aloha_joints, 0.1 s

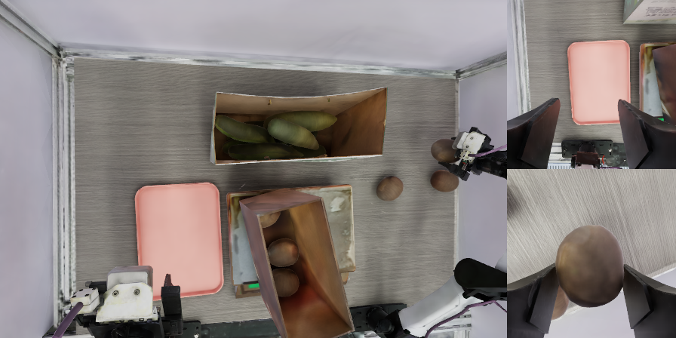R joints -23 142 145 -84 -30 -92, 491 -452 121, 33 41 -85, 92 -35 19, 65. L joints -6 86 128 -89 -3 -4, 285 289 380, 66 0 -75, 0 -100 0, 65. Camera 455 204 852, -1 -17 -99, 0 -99 17
[-0.097, 1.508, 2.227, -1.560, -0.057, -0.061, 0.74, -0.397, 2.473, 2.537, -1.465, -0.516, -1.603, 0.74]

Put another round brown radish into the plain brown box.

[-0.097, 1.508, 2.227, -1.560, -0.057, -0.061, 0.74, -0.397, 2.454, 2.518, -1.448, -0.519, -1.607, 0.28]
